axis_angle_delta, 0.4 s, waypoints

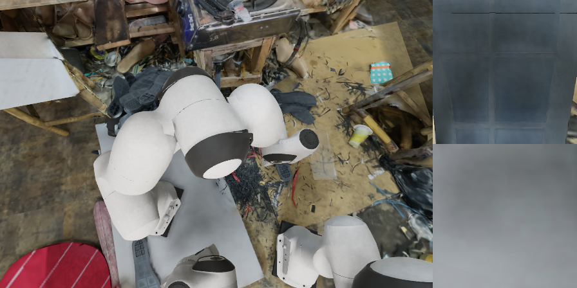R -170 86 152, 0 0 -100, 77 -64 0, 77. L 324 -154 90, 1 0 -100, 55 -84 1, 61. Camera 41 66 922, 30 10 -95, 30 -95 0

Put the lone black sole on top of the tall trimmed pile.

right position: -0.1 0.0 0.0; gripper: 7.8
left position: -0.2 2.1 4.4; rotation: 0.23 0.88 -0.41 0.2; gripper: 5.3
